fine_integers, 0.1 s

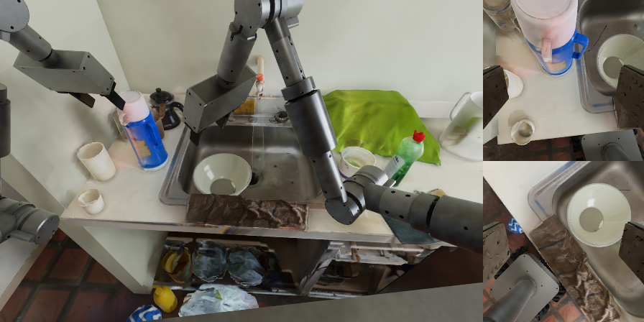R 535 34 314, 30 30 -91, 70 -71 0, 78. L 645 299 343, 47 -13 -87, -25 -97 0, 78. Base. Head -6 45. Camera 84 -7 657, 70 -6 -71, -10 -100 -1
53500,3403,31416,-26956,-11074,-5987,7799,64509,29908,34334,29539,-3806,7654,7800,0,0,0,-1034,7852

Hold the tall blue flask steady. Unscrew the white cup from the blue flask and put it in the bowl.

53478,3426,31408,-26943,-11081,-5973,7799,64509,29915,34338,29541,-3813,7669,7800,1015,-192,36,-1036,7847
